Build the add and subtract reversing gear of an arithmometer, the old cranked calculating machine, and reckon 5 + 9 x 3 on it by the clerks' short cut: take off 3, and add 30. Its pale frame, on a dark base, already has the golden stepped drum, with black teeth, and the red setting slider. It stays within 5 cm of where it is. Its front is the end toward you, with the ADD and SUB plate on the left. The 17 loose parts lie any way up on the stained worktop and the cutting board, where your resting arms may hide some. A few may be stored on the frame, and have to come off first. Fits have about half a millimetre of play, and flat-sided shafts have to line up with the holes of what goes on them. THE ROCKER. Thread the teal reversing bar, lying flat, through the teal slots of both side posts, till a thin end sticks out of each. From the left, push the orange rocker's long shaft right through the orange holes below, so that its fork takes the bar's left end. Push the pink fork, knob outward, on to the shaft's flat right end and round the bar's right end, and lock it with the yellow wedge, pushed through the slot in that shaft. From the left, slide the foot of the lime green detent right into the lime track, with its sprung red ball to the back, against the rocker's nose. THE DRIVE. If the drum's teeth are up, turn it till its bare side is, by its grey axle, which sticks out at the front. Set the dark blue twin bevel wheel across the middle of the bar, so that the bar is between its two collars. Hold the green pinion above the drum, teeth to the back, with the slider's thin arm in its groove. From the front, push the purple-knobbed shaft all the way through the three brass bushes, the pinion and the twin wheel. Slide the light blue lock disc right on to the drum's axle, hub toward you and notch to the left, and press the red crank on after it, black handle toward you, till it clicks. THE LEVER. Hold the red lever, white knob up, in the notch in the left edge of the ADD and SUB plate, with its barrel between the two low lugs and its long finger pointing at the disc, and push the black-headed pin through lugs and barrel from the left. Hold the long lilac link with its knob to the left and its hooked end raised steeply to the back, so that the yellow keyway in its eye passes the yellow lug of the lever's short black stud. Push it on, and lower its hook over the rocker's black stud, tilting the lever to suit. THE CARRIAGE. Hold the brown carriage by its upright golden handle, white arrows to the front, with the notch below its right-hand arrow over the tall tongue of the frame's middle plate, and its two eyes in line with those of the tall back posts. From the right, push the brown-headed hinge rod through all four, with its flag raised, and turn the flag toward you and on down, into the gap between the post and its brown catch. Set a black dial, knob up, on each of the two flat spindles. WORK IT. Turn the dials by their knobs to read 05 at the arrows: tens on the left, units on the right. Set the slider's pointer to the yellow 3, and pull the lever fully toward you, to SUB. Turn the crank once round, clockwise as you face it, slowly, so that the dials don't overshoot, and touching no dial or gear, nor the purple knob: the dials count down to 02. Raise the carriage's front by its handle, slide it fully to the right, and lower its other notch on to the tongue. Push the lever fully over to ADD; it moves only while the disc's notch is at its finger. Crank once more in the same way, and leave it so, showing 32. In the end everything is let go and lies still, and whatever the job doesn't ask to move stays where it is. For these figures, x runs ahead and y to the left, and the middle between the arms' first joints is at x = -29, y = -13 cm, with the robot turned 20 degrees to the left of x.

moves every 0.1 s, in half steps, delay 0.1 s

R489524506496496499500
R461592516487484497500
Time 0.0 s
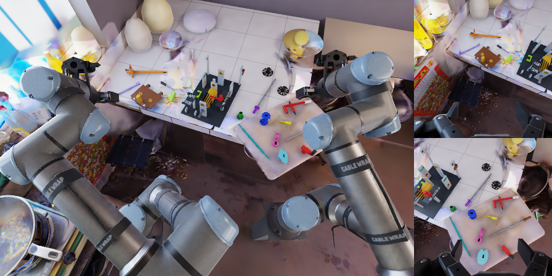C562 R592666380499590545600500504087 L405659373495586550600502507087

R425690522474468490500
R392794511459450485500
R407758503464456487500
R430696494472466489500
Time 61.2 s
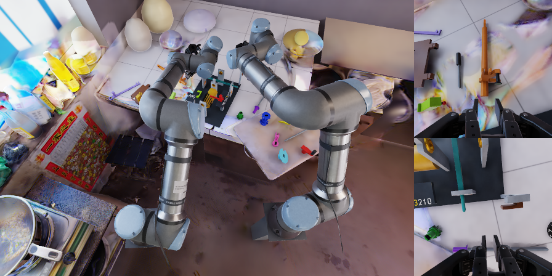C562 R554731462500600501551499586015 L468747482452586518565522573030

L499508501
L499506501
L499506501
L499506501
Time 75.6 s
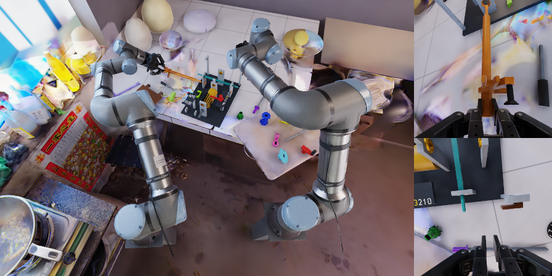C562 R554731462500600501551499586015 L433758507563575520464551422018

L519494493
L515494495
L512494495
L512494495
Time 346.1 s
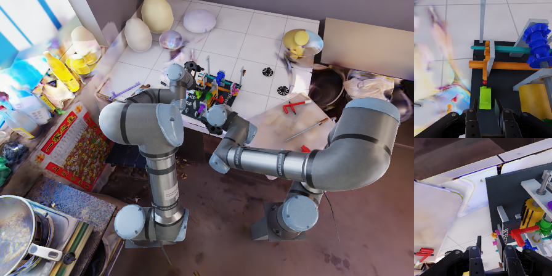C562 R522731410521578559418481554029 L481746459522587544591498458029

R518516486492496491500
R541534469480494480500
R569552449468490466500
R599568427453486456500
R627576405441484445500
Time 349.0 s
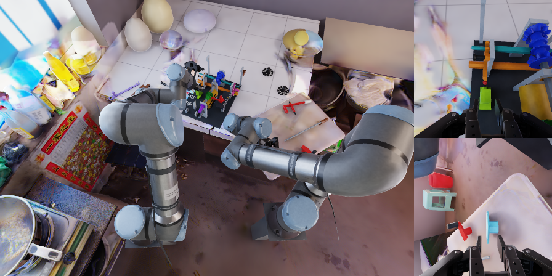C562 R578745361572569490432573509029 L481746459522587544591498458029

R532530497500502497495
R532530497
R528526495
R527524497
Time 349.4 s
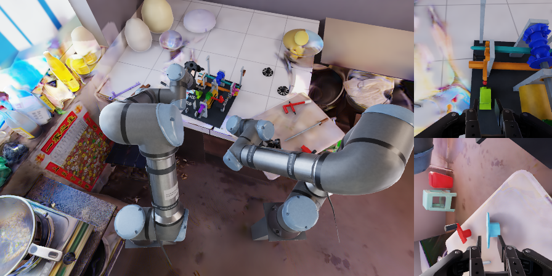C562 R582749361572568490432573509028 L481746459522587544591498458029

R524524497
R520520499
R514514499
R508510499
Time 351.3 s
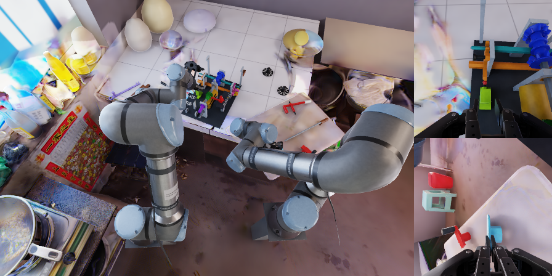C562 R586753360573568490433573510005 L481746459522587544591498458029

R497462503
R497456503
R499458501
R499468501
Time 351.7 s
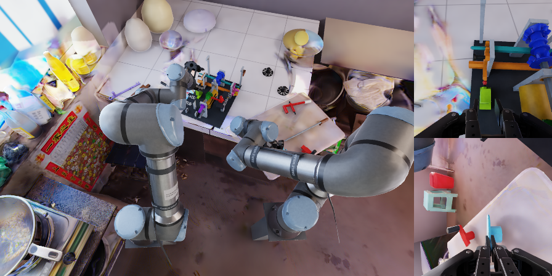C562 R586749360573568489433574510005 L481746459522587544591498458029

R499478501
R499488501
R499494501
R499496501
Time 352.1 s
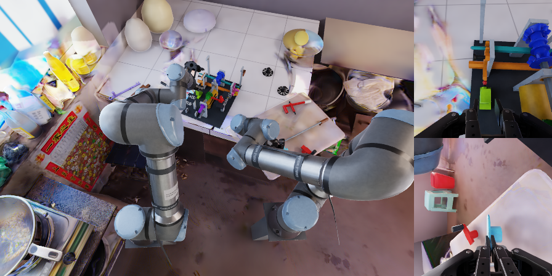C562 R586746360573568489433574510005 L481746459522587544591498458029

hold
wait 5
R496500502499500501495
R485500505495500506495
R468498512488502513495
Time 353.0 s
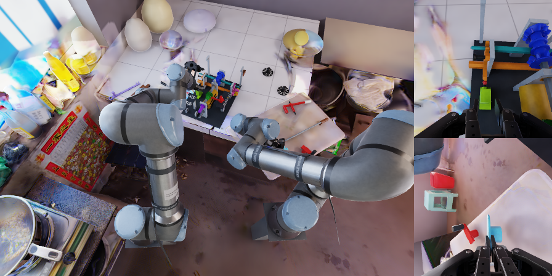C562 R586745360572568490432573510005 L481746459522587544591498458029

R446496522482502524495
R424492534475504537495
R404484551470502549495
R387476571468500560495
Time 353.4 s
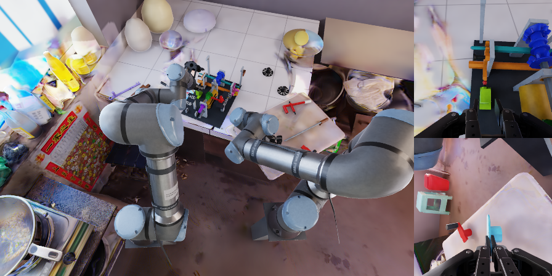C562 R580745363566573484426567506005 L481746459522587544591498458029

R374466594469496571495
R364454617471490581495
R362440640477484589495
R365424664484480593495
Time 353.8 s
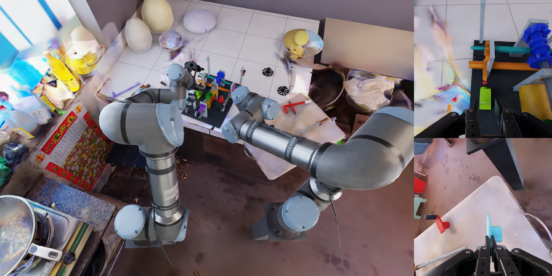C562 R566741373544586474411545497005 L481746459522587544591498458029

R373408682494474597495
R387392697503470596495
R405378704513466594495
R426370707522464589495
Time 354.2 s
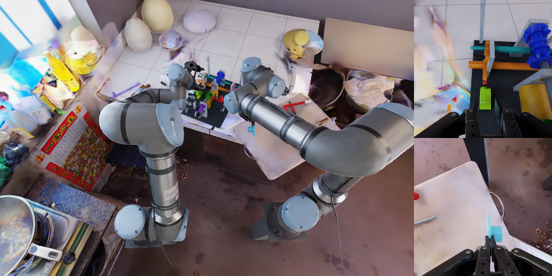C562 R550731393510596472401506487005 L481746459522587544591498458029

R444364702530464583495
R465364691536464574495
R479370671536468564495
R492384648536472553495
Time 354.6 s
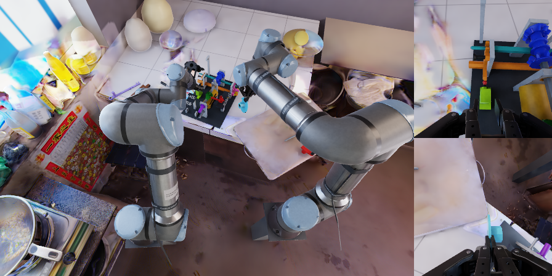C562 R542715417479596482408474471005 L481746459522587544591498458029

R499402619532476542495
R504428586524482530495
R503454554517488517495
R502474531509494511495
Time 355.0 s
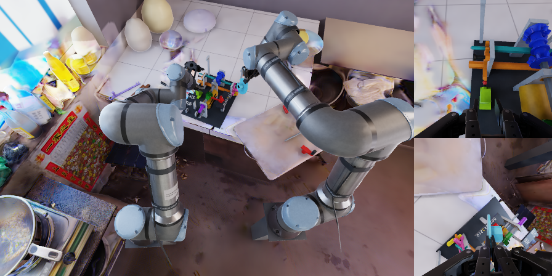C562 R541702432462592491418462458005 L481746459522587544591498458029

R501488517506496505495
R501496508
hold
hold
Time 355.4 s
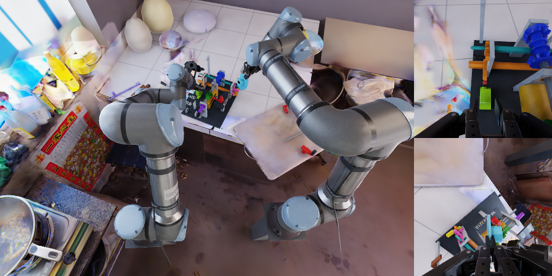C562 R542700435459591494420461455005 L481746459522587544591498458029

L507490495501502501500
L514482491501506501500
L522472487501508501500
L527468484503510500500
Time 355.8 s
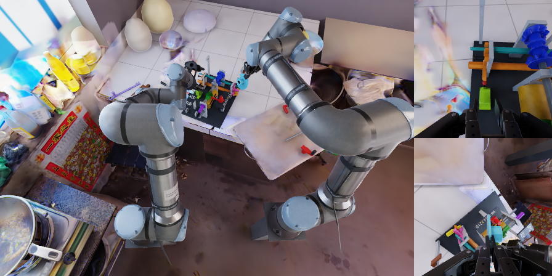C562 R542700435459591494420461454005 L481745459522587544590499457029

L529466483503512500500
L529468483503510500500
L529466483503512500500
L529466483503512500500
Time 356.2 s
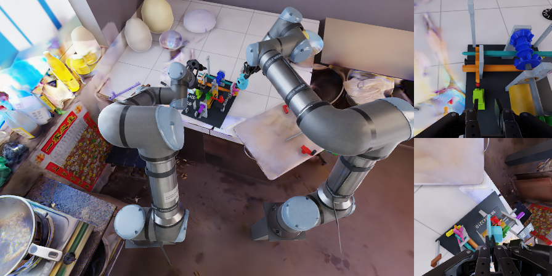C562 R542700436459591494420461454005 L484741457524586544589500453029

L529466483503512500500
L530464481503512500500
L530464481501512501500
L532464483501512501500
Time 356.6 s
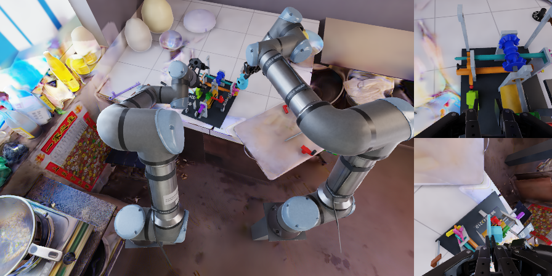C562 R542700435459591494420461454005 L488737455526586544586500449029

L532464483501512501500
L530464484503512500500
L530462484503512500500
L530462484503512500500
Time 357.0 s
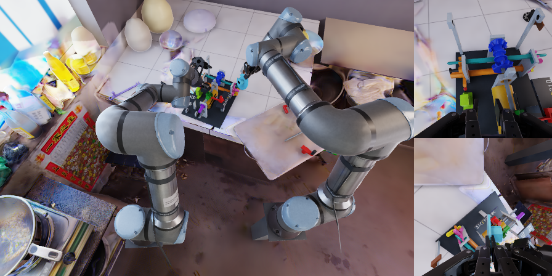C562 R542700435459591494420461454005 L491733453528586543584501445029

L532462483503512500500
L532462483503512500500
L532462483503512500500
L533462484503512500500
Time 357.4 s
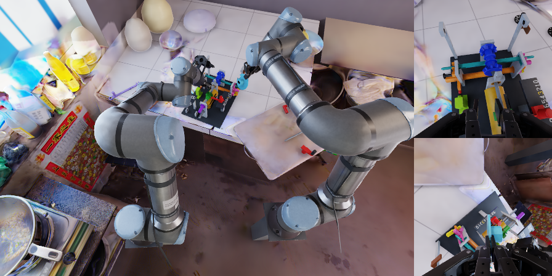C562 R542700435459591494420461454005 L494729451529585543581501442029

L533462484503512500500
L532462485503512500500
L530462484503512500500
L532464483503512500500
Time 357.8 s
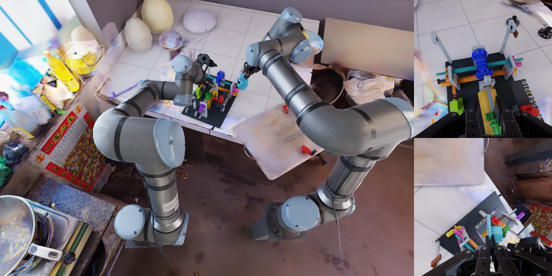C562 R542700435459591494420461454005 L498724449532585542578502437029

L533464481504514501500
L534464482504514501500
L534464482506514500500
L534464482504514498500
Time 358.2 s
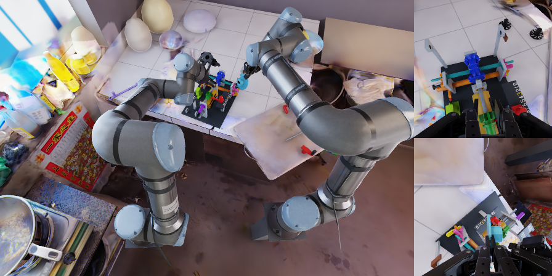C562 R542700435459591494420461454005 L502720447534584542574503433029

L534464482504514498500
L534466482503514500500
L536468481503514500500
L536468481504514501500
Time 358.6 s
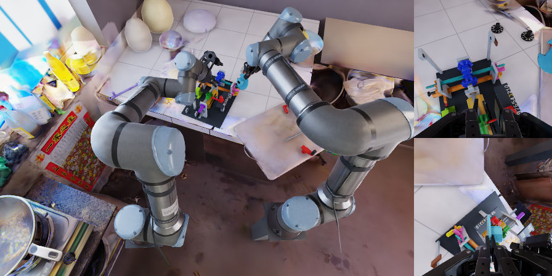C562 R542700435459591494420461454005 L506716445536583541571504429029

L537468479504514501500
L537468479506514500500
L537468479506514500500
L537470479504514498500
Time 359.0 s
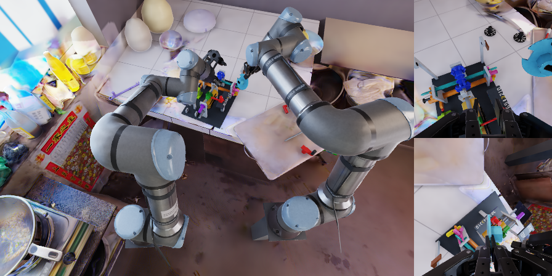C562 R542700435459591494420461454005 L510712442538583541566506425029

L539470481504514498500
L537470479503514500500
L537470479504514501500
L537472479504514501500
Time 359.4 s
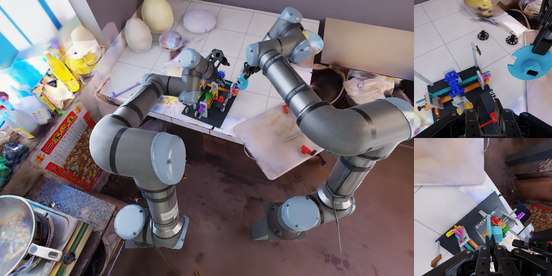C562 R542700435459591494420461454005 L514709440541582540562507422029

L539472481506514500500
L540472479506516500500
L540472479506516500500
L540472479506516500500
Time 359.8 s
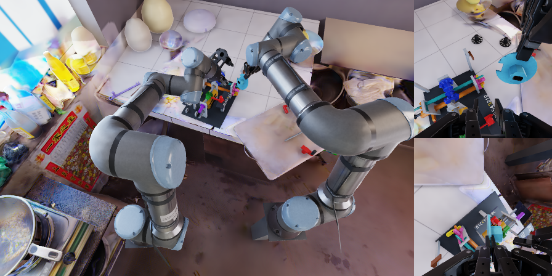C562 R542700435459591494420461454005 L519706437543581539557508419029

L540472479506516500500
L537474479504514498500
L533476481503512500500
L529480483503512500500
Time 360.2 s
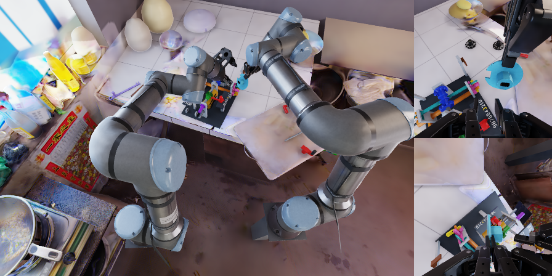C562 R542700435459591494420461454005 L523703435546581538552510415029

L526482486503510500500
L522484487503508500500
L519486490503508500500
L518488492503506500500
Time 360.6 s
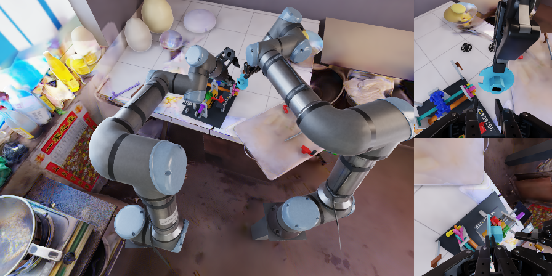C562 R542700435459591494420461454005 L526701433547580537549511413029

L515488492503506500500
L514490494
L514490494
L511490494500504500500
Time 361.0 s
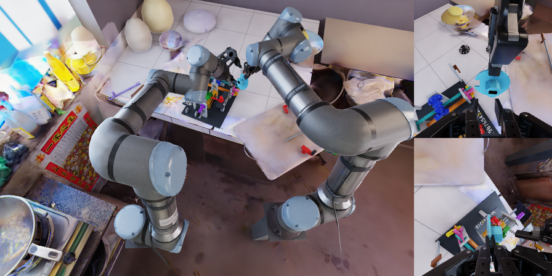C562 R542700435459591494420461454005 L528700432548580536547512412029

L511492494
L510492495500504500500
L510492495
L508494497
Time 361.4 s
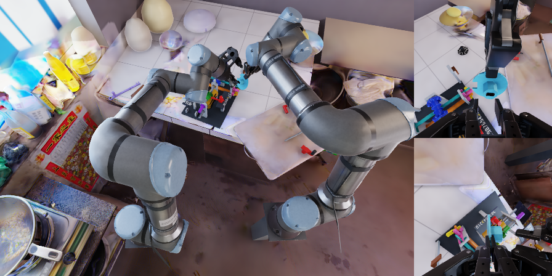C562 R542700435459591494420461454005 L529699431548580536545512412029

L508494497501504499500
L508494497
L508494497
L508492497503504500500
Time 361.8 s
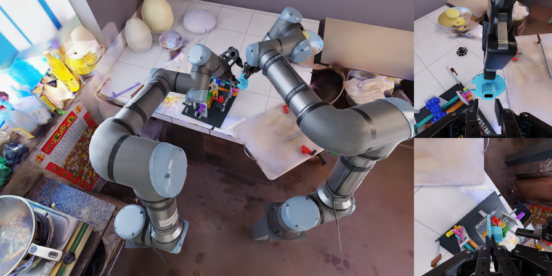C562 R542700435459591494420461454005 L530699431549580535544512411029

L508492497
L508492497
L508492497
L505494497
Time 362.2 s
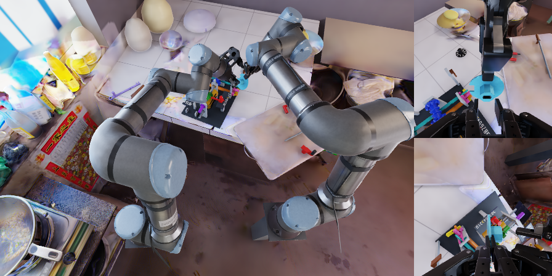C562 R542700435459591494420461454005 L531698431550579535543512411029

L504494498
L504496498
L503496500
hold
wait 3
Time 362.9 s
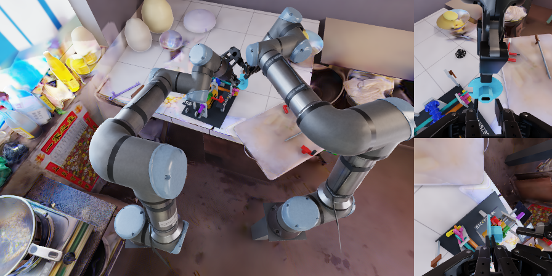C562 R542700435459591494420461454005 L532697430550579535543513411029

hold
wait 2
L503508503499502499513
L509516505499500499513
L512520508497500500513
